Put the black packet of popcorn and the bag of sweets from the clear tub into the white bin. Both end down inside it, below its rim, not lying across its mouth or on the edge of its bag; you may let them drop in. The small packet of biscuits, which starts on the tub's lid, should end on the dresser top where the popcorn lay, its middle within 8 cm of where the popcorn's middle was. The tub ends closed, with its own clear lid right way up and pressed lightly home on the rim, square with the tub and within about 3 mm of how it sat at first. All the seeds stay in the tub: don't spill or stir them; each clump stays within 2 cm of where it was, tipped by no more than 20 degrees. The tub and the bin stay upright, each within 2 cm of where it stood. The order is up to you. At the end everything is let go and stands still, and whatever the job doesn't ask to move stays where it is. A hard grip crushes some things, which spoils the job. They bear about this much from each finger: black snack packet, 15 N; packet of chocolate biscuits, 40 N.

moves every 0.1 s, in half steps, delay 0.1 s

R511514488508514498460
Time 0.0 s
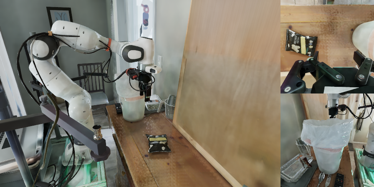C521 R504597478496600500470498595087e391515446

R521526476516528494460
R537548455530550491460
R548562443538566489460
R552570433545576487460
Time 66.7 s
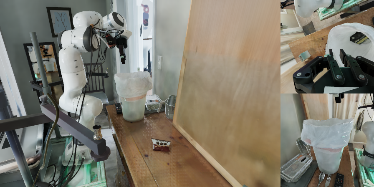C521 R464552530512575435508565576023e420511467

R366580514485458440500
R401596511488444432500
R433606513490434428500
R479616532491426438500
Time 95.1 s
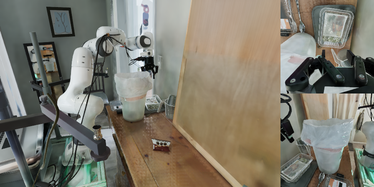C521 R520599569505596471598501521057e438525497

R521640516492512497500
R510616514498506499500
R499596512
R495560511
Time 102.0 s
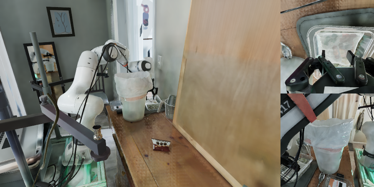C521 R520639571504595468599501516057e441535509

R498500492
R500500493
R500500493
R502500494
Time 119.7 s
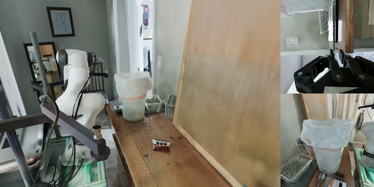C521 R427646574599505514495600503019e398541515

R507496483491510499500
R506496480489510498500
R507498483491508499500
R503500488493506500500
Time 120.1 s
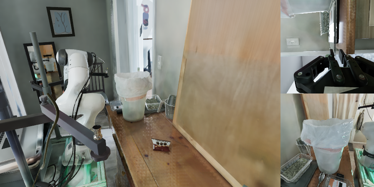C521 R427645572599504512496600501019e398541515

R503502492
R502502497
hold
hold
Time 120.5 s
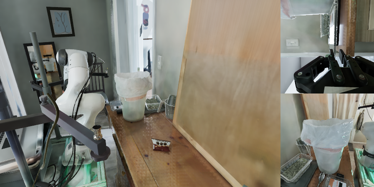C521 R427646571599504510496600499019e398541515

hold
hold
hold
hold
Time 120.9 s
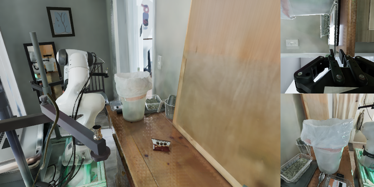C521 R428646571599505510496600499019e398541515

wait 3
R511500502
R518500502
R523500506
R523502506
R522502507
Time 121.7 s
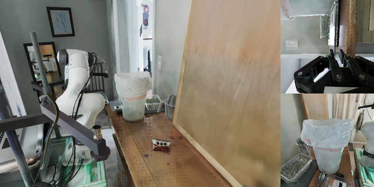C521 R430646571600505508495600499019e399541516

R522502507
R522502510501494498500
R522502510501492498500
R517502511501492498500
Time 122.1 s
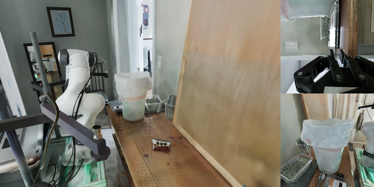C521 R432646571600504506496600499019e400541516

R512502511500490500500
R509502511502490501500
R508502510502490501500
R508502510502490501500
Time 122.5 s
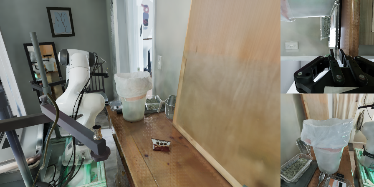C521 R433646572600504507496600499019e400541516

R507502507502492501500
R505500503
R502496501
R500494500
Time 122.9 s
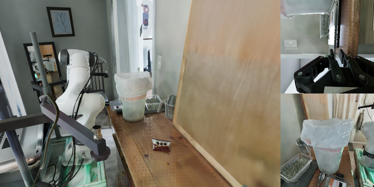C521 R434647572599504510496600498019e401541516

R498492499
R498494499
hold
R498500499
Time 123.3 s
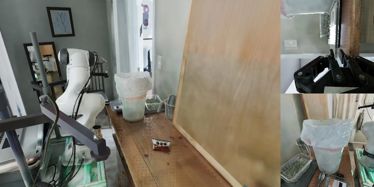C521 R434646573599505510495600499019e401540515

R496502499
R497502501
R498502499
hold
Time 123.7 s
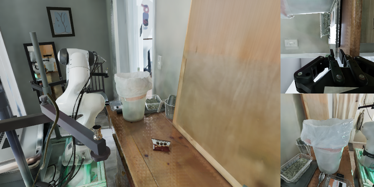C521 R433646573599504511496600500019e400540515

hold
hold
hold
R501502498
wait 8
R500504500500502500480
R500504500500502500480
R500504500500502500483
R500502500500502500493
